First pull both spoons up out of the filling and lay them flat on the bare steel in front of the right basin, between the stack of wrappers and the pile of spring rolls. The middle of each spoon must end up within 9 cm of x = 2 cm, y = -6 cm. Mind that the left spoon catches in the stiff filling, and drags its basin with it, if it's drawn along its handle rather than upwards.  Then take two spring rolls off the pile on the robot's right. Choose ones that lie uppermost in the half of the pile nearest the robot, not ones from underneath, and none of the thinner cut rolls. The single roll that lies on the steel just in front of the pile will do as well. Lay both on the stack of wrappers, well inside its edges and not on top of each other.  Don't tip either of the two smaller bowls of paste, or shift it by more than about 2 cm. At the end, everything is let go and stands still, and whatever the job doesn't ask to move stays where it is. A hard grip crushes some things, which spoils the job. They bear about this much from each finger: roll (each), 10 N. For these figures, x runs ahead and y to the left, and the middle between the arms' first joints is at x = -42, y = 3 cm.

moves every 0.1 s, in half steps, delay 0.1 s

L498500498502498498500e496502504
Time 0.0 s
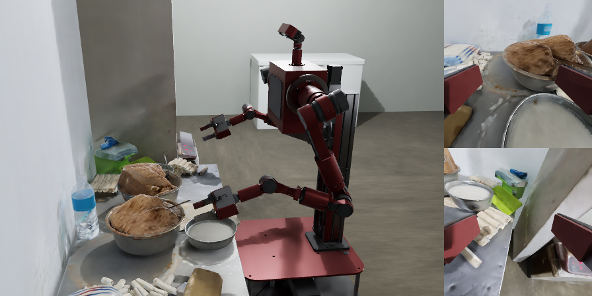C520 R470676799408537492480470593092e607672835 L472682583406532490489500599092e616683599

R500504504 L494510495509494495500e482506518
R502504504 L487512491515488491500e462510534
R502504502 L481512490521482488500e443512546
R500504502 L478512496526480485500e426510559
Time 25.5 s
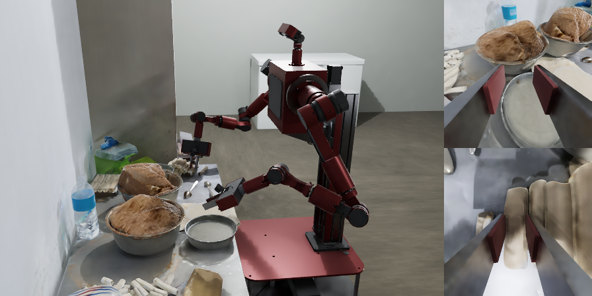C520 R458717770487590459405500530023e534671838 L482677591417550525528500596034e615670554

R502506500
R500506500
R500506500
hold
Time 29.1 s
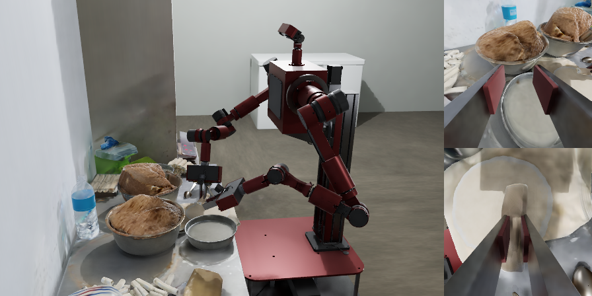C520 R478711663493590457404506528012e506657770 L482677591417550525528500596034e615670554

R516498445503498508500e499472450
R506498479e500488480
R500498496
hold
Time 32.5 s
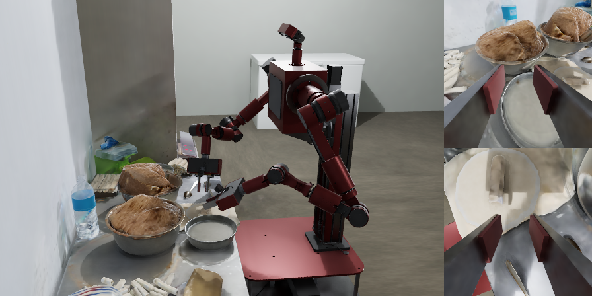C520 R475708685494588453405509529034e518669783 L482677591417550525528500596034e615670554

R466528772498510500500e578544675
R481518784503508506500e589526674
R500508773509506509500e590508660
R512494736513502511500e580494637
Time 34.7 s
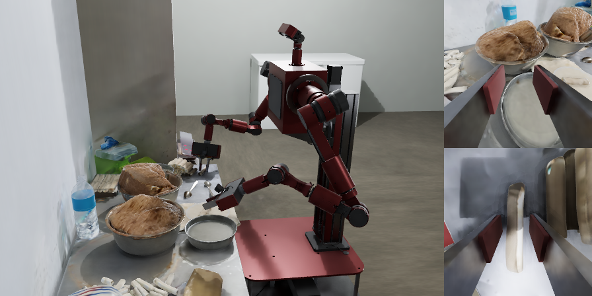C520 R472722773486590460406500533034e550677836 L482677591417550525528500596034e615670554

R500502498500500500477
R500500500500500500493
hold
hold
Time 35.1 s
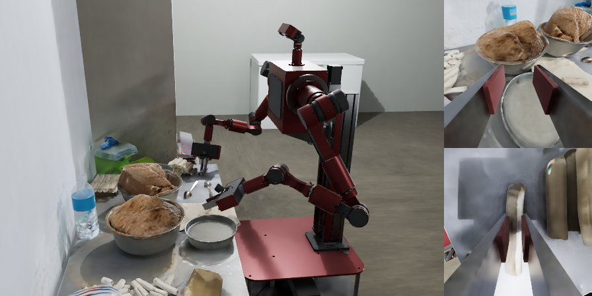C520 R472722773486590460406500533013e549677836 L482677591417550525528500596034e615670554

hold
R500492500
R500482500
R500464500
R500448500
R509432469
R518424440
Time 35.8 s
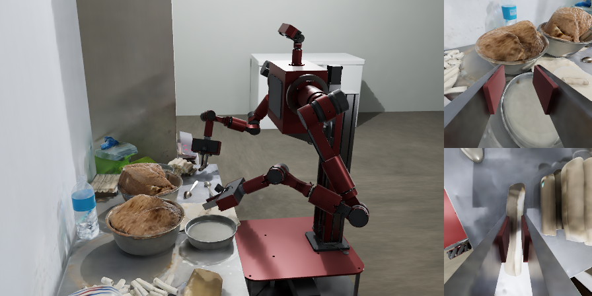C520 R472716773486590460406500533012e548676836 L482677591417550525528500596034e615670554

R510454457
R501488488
hold
hold
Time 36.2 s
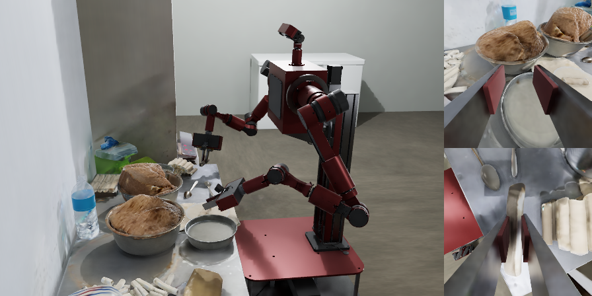C520 R474706765486590459405500533012e542676831 L482677591417550525528500596034e615670554

R498502482498500500500e495502491
R495510429492500495500e480506462
R495518357487500489500e458510421
R497520295487500487500e437506385
R510514252489498487500e426496358
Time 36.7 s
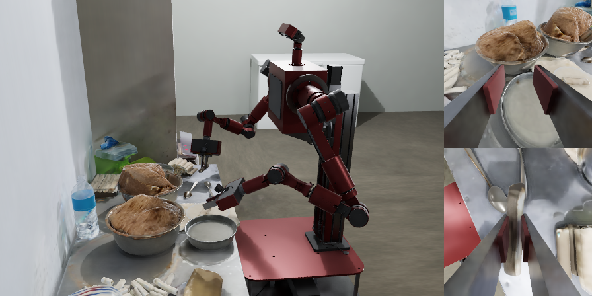C520 R474709745491589454406508533012e537677820 L482677591417550525528500596034e615670554

R528506227493494489500e424482339
R546500227499492494500e427464330
R559494243504490500500e437448331
R559490277507492509500e450438342
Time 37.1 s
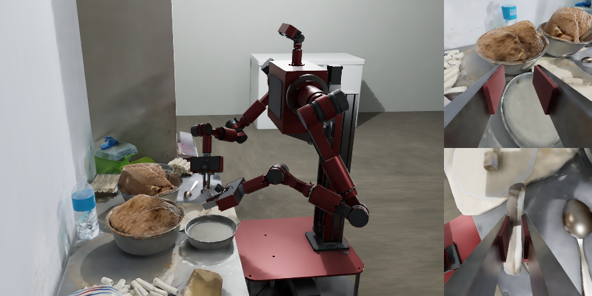C520 R481711689499588452406516530012e522672788 L482677591417550525528500596034e615670554

R553494316510494515500e464434360
R543496358510494519500e478438383
R528494400506496517500e489450414
R516494443503498512500e495470451
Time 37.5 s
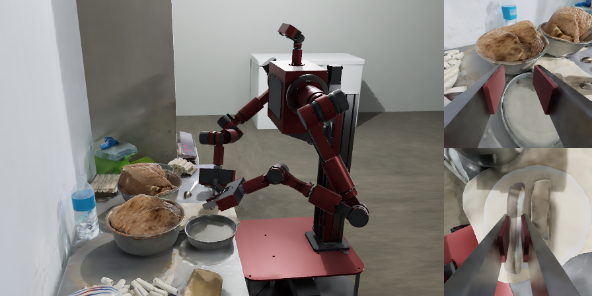C520 R492711654492590458404504527012e515660761 L482677591417550525528500596034e615670554

R504498478e498488482
R500500496
hold
hold
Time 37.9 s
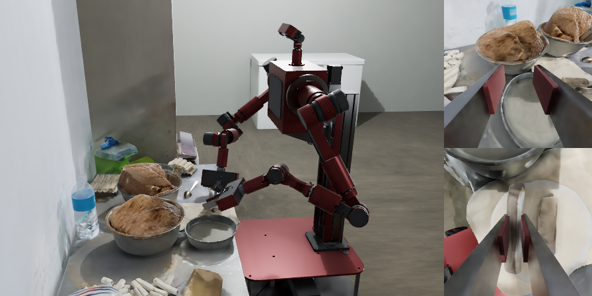C520 R493711649488590458404500527012e515657756 L482677591417550525528500596034e615670554

hold
R500512500
R500524500
R500528500e535522492
R502528500e541524490
R506530501
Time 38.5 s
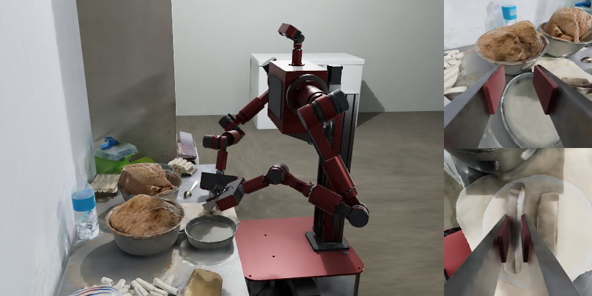C520 R491714649487590459404499527012e517659756 L482677591417550525528500596034e615670554

R502522500
R500514500
R500506500500500500520e515506493
R500502500500500500520e513504493
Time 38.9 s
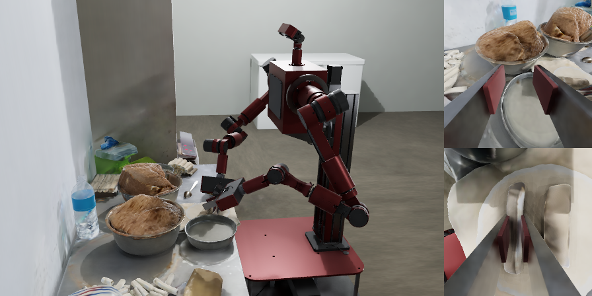C520 R492719649488590458404500527020e521661755 L482677591417550525528500596034e615670554

R502500498500500498505
hold
hold
hold
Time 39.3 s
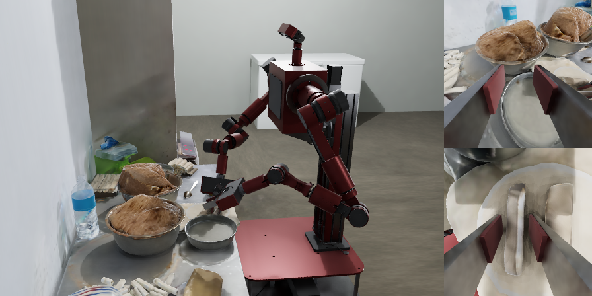C520 R492719649488590458404500527032e522662755 L482677591417550525528500596034e615670554

R500476500
R500450500
R505430529
R514422562
R512424576
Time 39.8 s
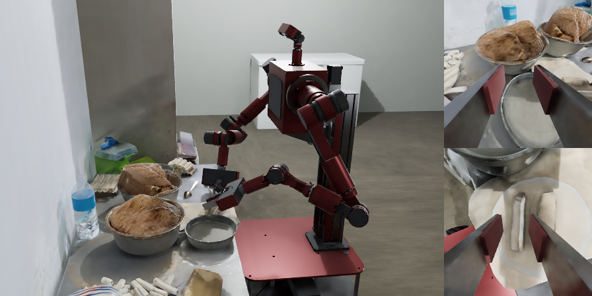C520 R494708653488590458404500527032e520661757 L482677591417550525528500596034e615670554

R514422574
R508456543
R499490512
hold
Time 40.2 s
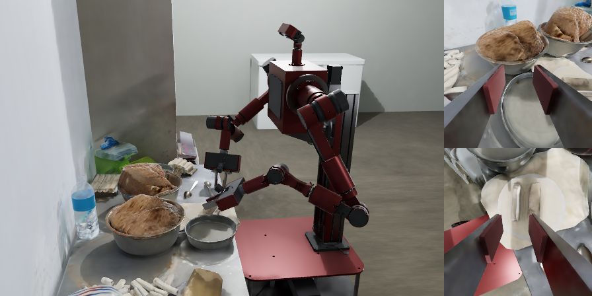C520 R496696665489590458404500527032e516663765 L482677591417550525528500596034e615670554

hold
hold
hold
hold
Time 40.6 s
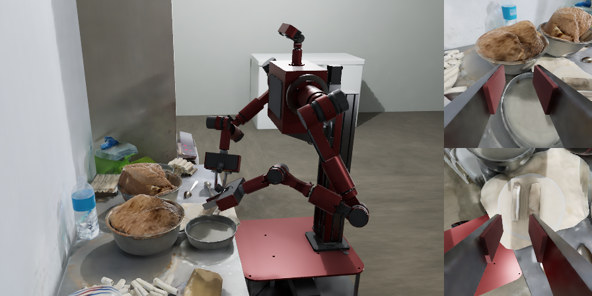C520 R496696665489590458404500527032e516663765 L482677591417550525528500596034e615670554

hold
hold
hold
hold
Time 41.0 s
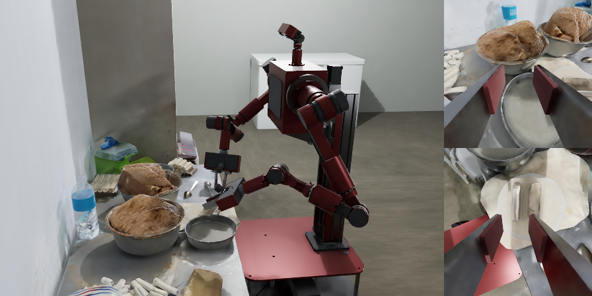C520 R496696665489590458404500527032e516663765 L482677591417550525528500596034e615670554

hold
hold
hold
hold
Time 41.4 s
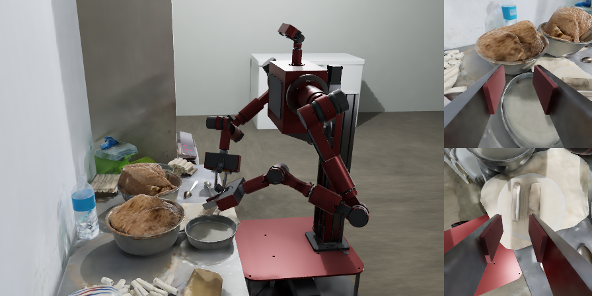C520 R496696665489590458404500527032e516663765 L482677591417550525528500596034e615670554

done
